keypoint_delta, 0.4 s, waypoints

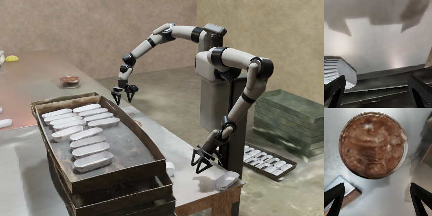R -221 706 2034, 2 99 -10, -68 -6 -73, 86. L 153 827 1479, -55 82 -16, 17 -8 -98, 81. Camera 914, 0 34 94, 100 0 0

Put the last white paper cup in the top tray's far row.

R471557571530495475484504517 L609497551563493457469486426
